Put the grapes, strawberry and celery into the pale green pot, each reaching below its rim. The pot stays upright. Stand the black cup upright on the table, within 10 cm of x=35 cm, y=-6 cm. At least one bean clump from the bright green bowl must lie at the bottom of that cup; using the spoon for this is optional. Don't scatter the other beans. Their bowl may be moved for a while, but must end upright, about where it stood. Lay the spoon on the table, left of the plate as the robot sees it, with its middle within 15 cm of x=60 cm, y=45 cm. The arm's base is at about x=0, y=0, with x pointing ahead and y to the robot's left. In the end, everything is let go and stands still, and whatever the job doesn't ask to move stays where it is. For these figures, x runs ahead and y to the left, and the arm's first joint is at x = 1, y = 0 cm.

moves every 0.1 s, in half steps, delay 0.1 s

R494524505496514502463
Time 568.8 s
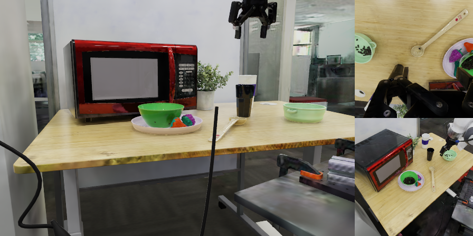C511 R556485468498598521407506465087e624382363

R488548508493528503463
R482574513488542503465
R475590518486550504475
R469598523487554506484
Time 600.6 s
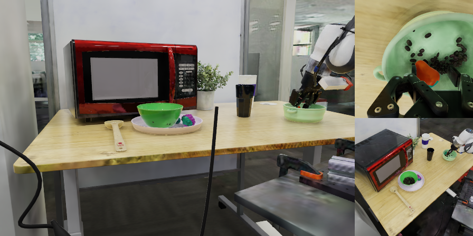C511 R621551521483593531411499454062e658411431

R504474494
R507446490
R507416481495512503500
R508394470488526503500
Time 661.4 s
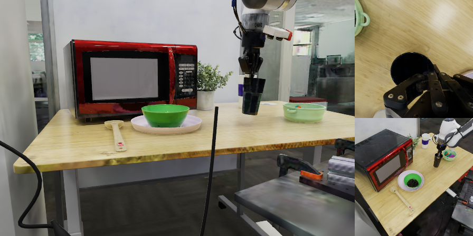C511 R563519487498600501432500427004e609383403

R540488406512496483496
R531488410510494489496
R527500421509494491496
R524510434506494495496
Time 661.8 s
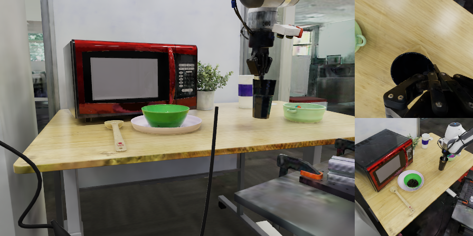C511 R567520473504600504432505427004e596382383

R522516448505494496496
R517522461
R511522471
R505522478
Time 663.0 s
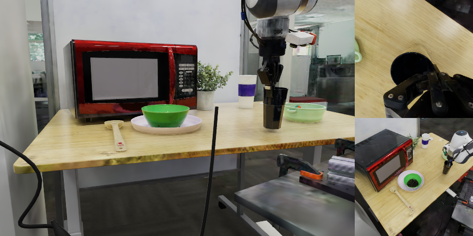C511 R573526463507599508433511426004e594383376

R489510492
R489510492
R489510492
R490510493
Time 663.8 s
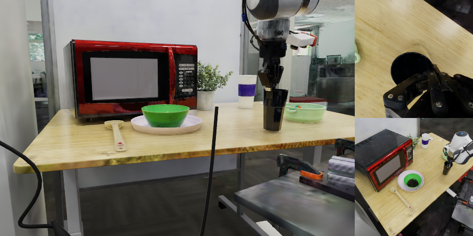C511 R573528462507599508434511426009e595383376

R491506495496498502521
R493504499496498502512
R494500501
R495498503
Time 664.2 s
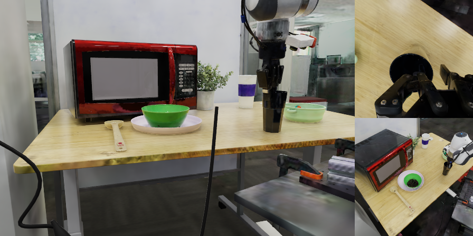C511 R572529461507600507434510426035e594383377

R496498502
hold
hold
hold
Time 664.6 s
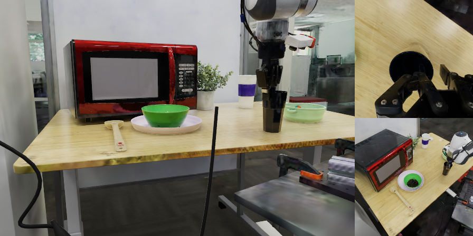C511 R571528461506600507434509425034e594383378

hold
hold
hold
hold
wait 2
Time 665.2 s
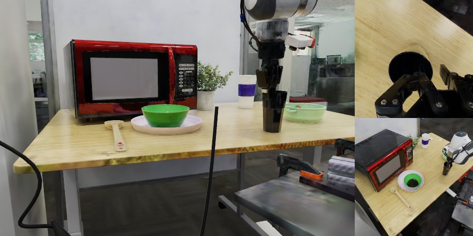C511 R571529461506600506434508425034e594383378

R501472502
R501446502
R474422497501510502500
R448408489503518501500
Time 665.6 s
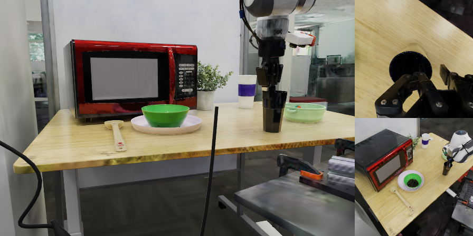C511 R571526461504600504433506426034e594383375

R427434481504518498500
R418464476505518497500
R418496472505518497500
R418516470502520499500
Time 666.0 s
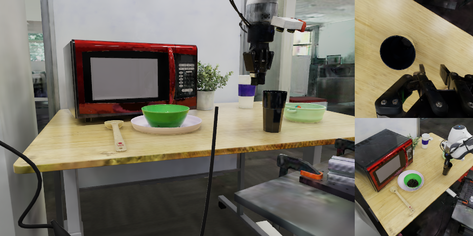C511 R560517459503600503428505431034e593385366

R416524471500520500531
R412526477499520503531
R408528483499518503529
R406528488500518504520e496490577
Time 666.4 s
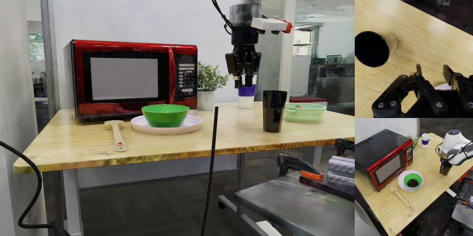C511 R548519454504600503423505436049e590385367

R405528489500518504511e498490585
R402526488500518504500
R398526486499518507500
R397524486499518507500
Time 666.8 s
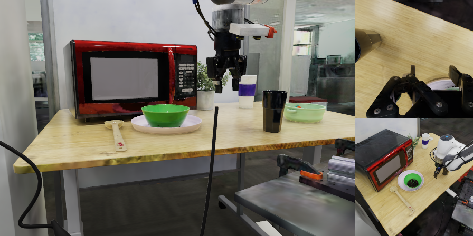C511 R536524450505600501419505442065e588385374

R398522486502518508500
R401520487503516505500
R401522487504518505500
R405528489505518502500
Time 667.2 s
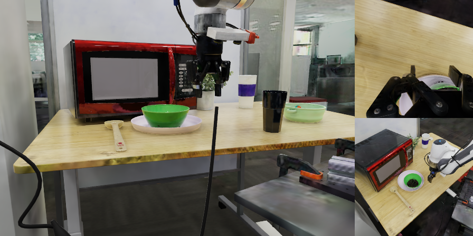C511 R521526447501600498415500448065e583387380

R412544495506518499500
R418560499506518495500
R431564503506516495500
R446576516506512493500
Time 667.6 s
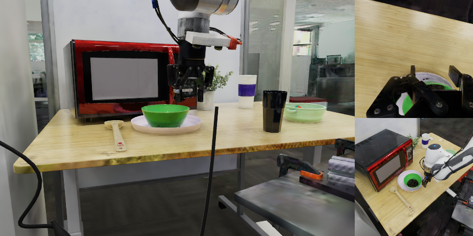C511 R508531443497600497411496454065e573392377

R459584526506508493500
R465568543505506496500
R467548557505504496500
R465526567
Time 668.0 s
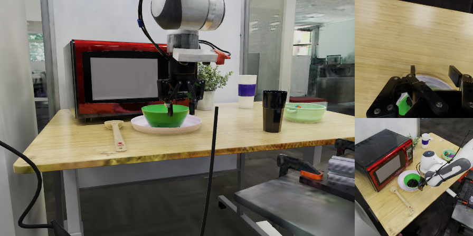C511 R503540445499600498410499457065e563400376

R461512569
R459506568
R460506565
R462508560
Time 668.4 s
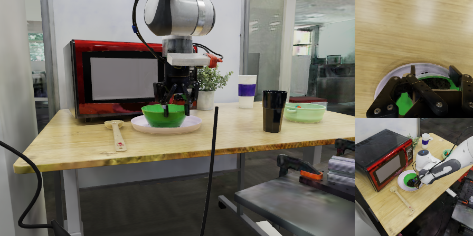C511 R499542454500600499409500458065e557406380

R464510556
R470510545
R474510534
R479508525
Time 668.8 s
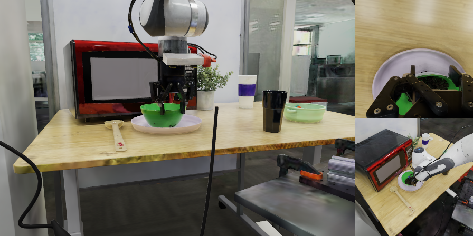C511 R496542461500600498409500458065e554409383

R481508520
R491500500
R500492482
R501462479
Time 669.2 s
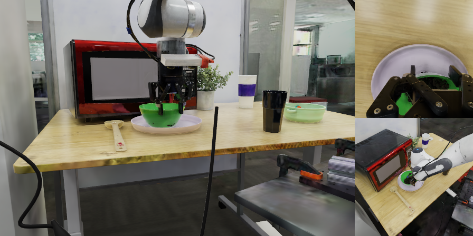C511 R495542462501600499409500458065e553410383

R502434481
R492428512503500501522
R484434541503502501522
R480450556501504502520e495506518
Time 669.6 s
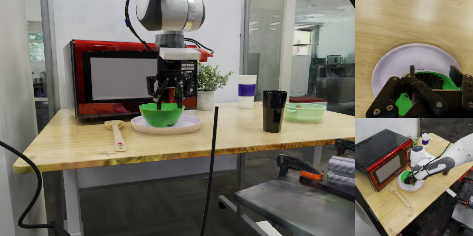C511 R494537462500600499410500456071e555409382

R475472569502504499511e481526526
R473490570
R471506566
R472516559505500496500
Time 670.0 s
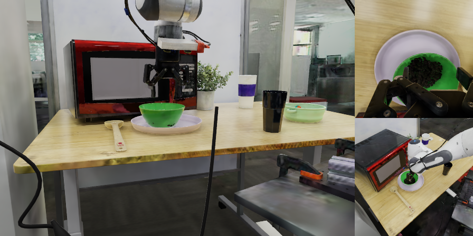C511 R491531469498600498409498458087e554409385

R472520548
R474518539
R476514533
R478510528
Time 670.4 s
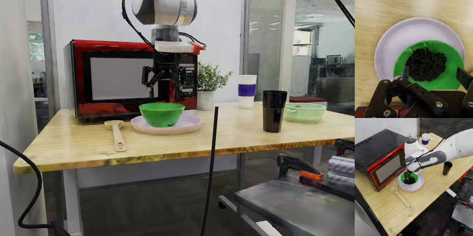C511 R489533475500600498409499458087e551413389

R478508528
R480506527
R480506527
R482506524
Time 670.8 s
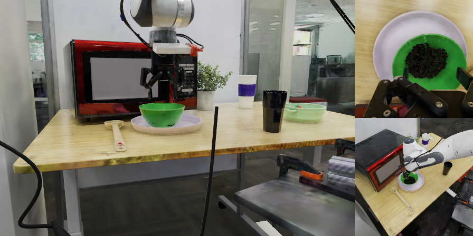C511 R488534478501600499409500458087e550416390

R484504518
R486504513
R487502510
R486502509
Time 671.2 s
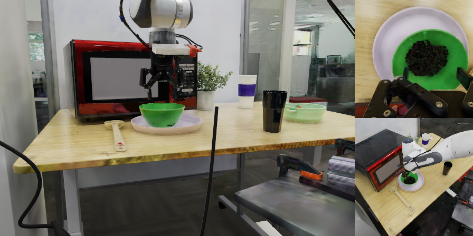C511 R487534480501600499409500458087e549417391

R491502509
R494502507
R498500505
hold
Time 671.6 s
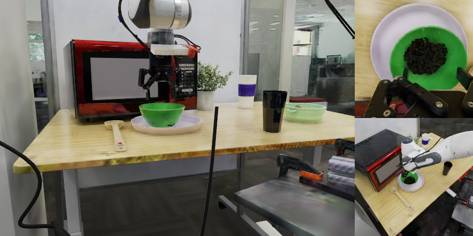C511 R486534480500600499410500457087e549418392

hold
hold
hold
hold
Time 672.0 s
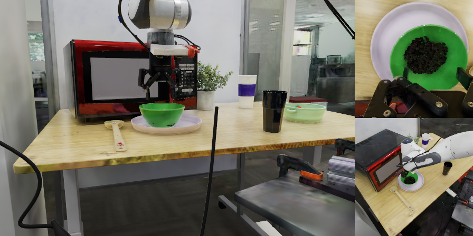C511 R486534481500600500409500457087e548418392

R500518500
R501538502
R500558504
R499572512
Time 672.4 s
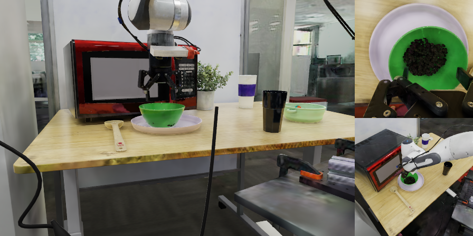C511 R486536480500600498409500458087e548419392

R499568516
R497560517
R498546514505496502500
R497538512505494502500
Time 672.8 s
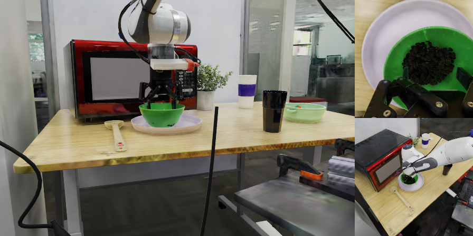C511 R486546480501600498408500460087e546424394

R498532510504494503500
R499530507504494503500
R499526507504494503500
R501522506504496503500
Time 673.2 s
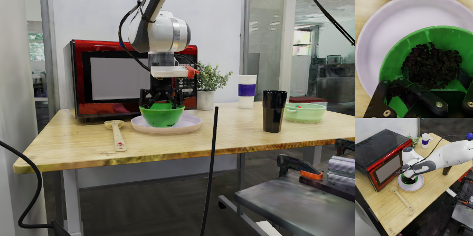C511 R487551480501600498408500460087e544427395

R501516506504496503491
R500514504504494503491
R500514504503494501484
R503512505503494501491
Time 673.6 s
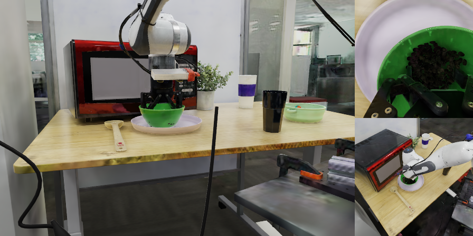C511 R487553480501600498408500460077e544428395

R501504506504494503481
R499498507504494503489
R499494507504508503493
R499494507504520503500
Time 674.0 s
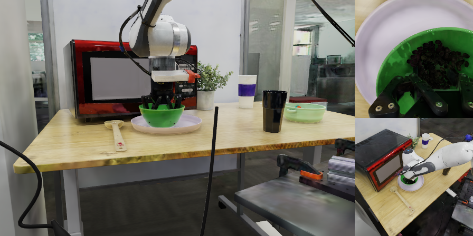C511 R487554480501600498408500460057e544428395

R499494507504562500500
R502496508504600500500
R503496507505626497500
R504496505503638496500e478540453
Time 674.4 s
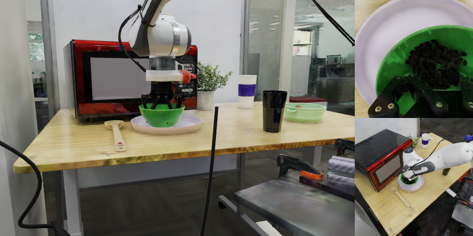C511 R487554480499600498400498492059e543429394

R504498503504640494500e477542451
R502498504504638494500
R502496504504610494492
R504492505505586496492
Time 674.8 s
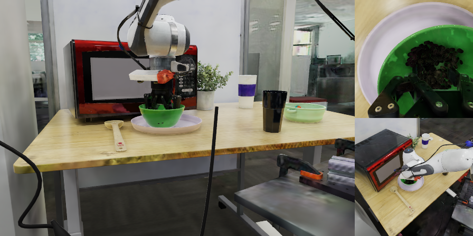C511 R486554480499600498419500559059e541433390

R505488506503556496460
R507486506503536496460
R506484504501520497460
R505484502501510497460
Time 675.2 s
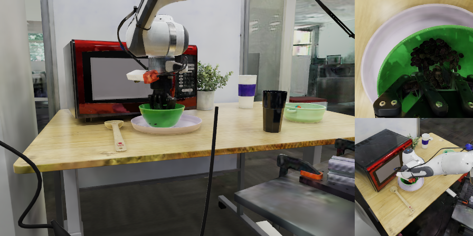C511 R486553481499600499440500580038e540435388

R507494497501506497464
R509498496501502497478
R509498496501502497480
R509498496501500497480
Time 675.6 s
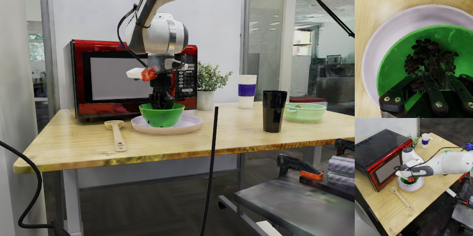C511 R486552481499600499442500582020e540435388

R509498496501500497480
R508498498
R508498498
R506498499
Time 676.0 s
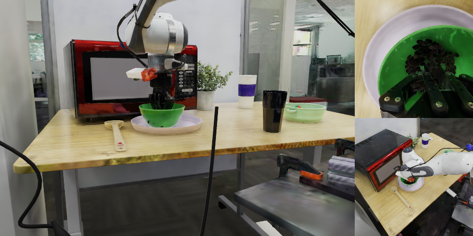C511 R486552481500600499442500582020e540435388

R506498499
R504498500
hold
hold
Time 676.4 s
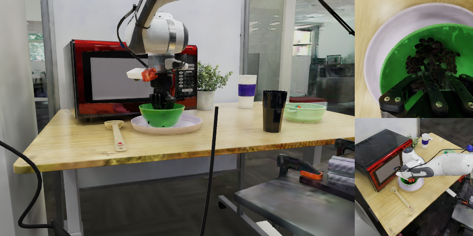C511 R487552481500600500443500582020e540435387

hold
hold
R497482499
R497466499
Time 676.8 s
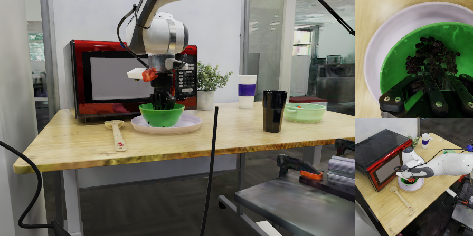C511 R487552481501600500443500582020e540435387

R497450499
R498438496
R498424492
R500412491
